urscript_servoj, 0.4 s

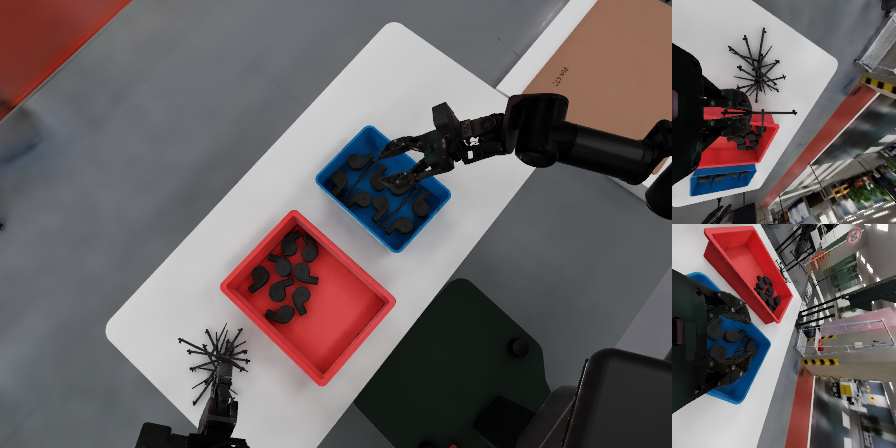R joints -30 -57 33 -98 -61 32 20, 567 -206 171, 59 63 -51, 65 -74 -18, 55. L joints -24 46 4 -82 110 71 35, 538 339 165, 57 -41 -72, 17 -79 59, 5. Camera 401 112 1098, 16 -16 -97, -75 -66 -2
servoj([-0.5244, -1.0034, 0.5795, -1.7129, -1.0604, 0.5614, 0.3412]) # right
rq_move(108) # right
servoj([-0.4247, 0.8047, 0.0749, -1.4270, 1.9200, 1.2324, 0.6035]) # left
rq_move(242) # left

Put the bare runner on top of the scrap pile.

servoj([-0.6226, -0.9355, 0.7226, -1.5369, -0.7700, 0.4483, 0.4930]) # right
rq_move(106) # right
servoj([-0.4566, 0.8412, -0.0691, -1.2390, 1.6133, 1.1572, 0.2217]) # left
rq_move(255) # left
